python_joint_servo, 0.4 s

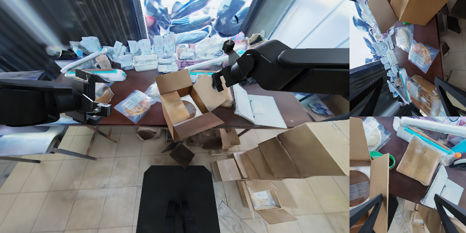R joints -81 46 96 -122 -70 -56 63, 559 -182 269, 50 3 -86, 36 -92 18, 100. L joints 22 -69 -18 134 25 -53 -53, 443 258 300, 67 -23 -70, -66 24 -71, 99. Torso joints 60. Base. Camera 219 23 565, 50 1 -87, 1 -100 0
right.servo_j([-1.406, 0.800, 1.674, -2.121, -1.228, -0.970, 1.105])
right.gripper.move(0.100)
left.servo_j([0.376, -1.200, -0.307, 2.344, 0.429, -0.917, -0.917])
left.gripper.move(0.099)
torso.move(0.060)
base.move(0.000, 0.000, 0.000)

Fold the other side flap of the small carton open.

right.servo_j([-1.422, 0.790, 1.588, -2.128, -1.319, -0.991, 1.156])
base.move(0.000, 0.000, -0.002)
